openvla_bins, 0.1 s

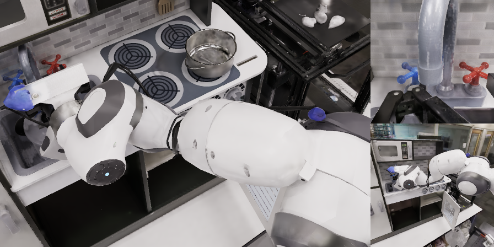R -311 -105 1015, -51 -56 66, 86 -42 30, 78. Camera 1344, 0 -59 -81

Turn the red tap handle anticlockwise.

128 128 128 128 128 128 230
